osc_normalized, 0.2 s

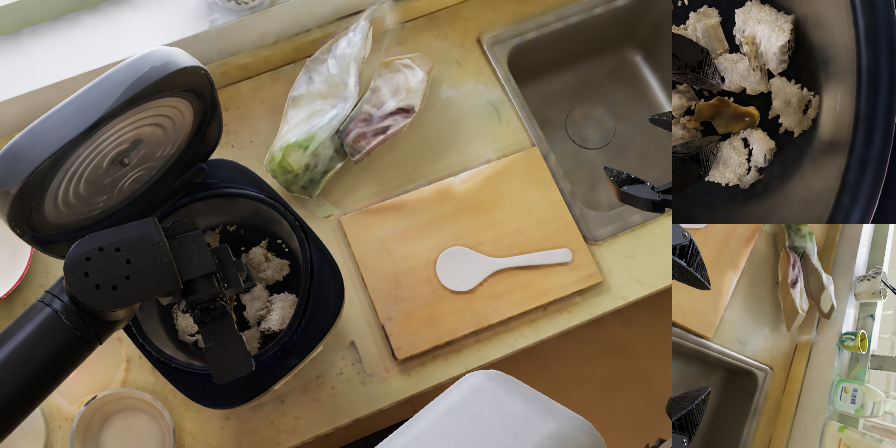R 384 -445 188, 77 30 -57, 39 -92 3, 92. L 422 118 66, 8 -1 -100, 1 100 -1, 46. Camera 161 51 1060, 28 -12 -95, -38 -93 0

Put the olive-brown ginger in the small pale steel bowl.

[0.000, 0.000, 0.000, 0.000, 0.000, 0.000, -1.00, 0.002, -0.003, -0.032, 0.000, 0.000, 0.000, 0.01]
